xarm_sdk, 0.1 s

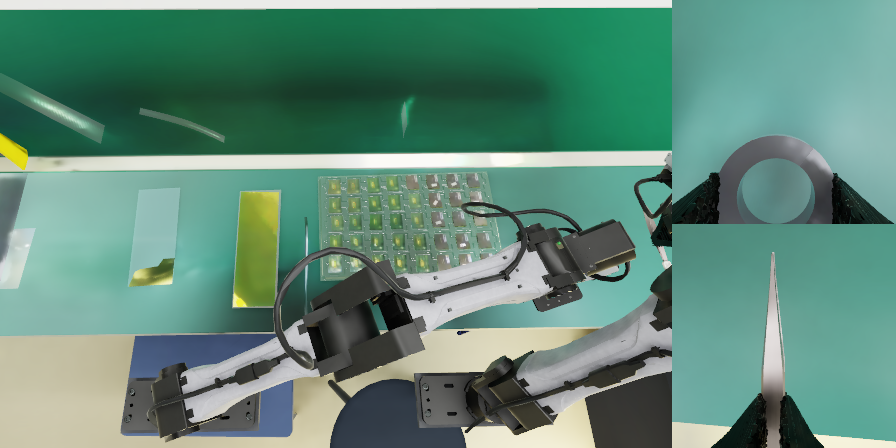R 236 -524 99, 0 2 -100, 9 -100 -2, 9. L 189 -359 29, 13 -45 -88, -96 -28 1, 51. Camera 25 11 722, 36 -1 -93, -2 -100 1
right.set_servo_cartesian([236.3, -524.3, 98.7, -179.0, 0.2, 5.2])
right.set_gripper_position(79)
left.set_servo_cartesian([189.0, -358.7, 29.4, 179.5, -27.8, -73.2])
left.set_gripper_position(463)

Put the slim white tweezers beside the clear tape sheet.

right.set_servo_cartesian([236.5, -524.2, 98.7, -179.0, 0.2, 5.2])
right.set_gripper_position(0)
left.set_servo_cartesian([190.5, -364.1, 14.2, 180.1, -28.4, -72.7])
left.set_gripper_position(369)
